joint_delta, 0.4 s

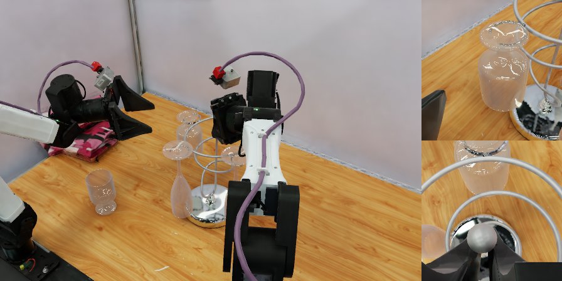R joints 27 101 95 -26 -37 -21, 395 -1 259, 33 84 -43, 93 -36 -1, 6. L joints 4 79 36 55 58 -9, 367 189 248, 60 -79 11, -80 -60 0, 92. Camera -237 -397 820, 66 43 -62, 55 -84 0

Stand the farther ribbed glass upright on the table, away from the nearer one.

R500501502496500500494 L462624534559520533501
